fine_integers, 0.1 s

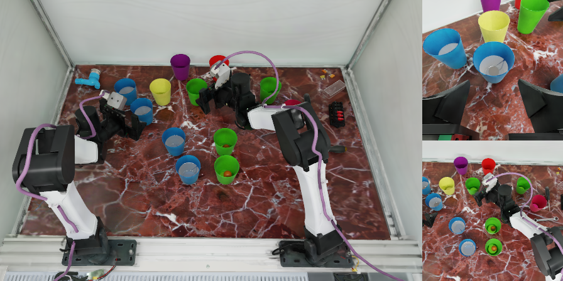R 536 7 84, 68 69 -26, -71 70 0, 90. L 431 260 76, 83 -48 -27, -50 -87 1, 90. Camera -170 -6 923, 52 0 -86, 1 -100 1
53573,689,8379,-7224,17281,5531,9007,43107,26030,7559,22043,-5749,16617,8992

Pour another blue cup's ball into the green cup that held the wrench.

55137,2790,5417,-7274,17386,5573,9024,45617,24626,5897,21883,-5867,16830,9004
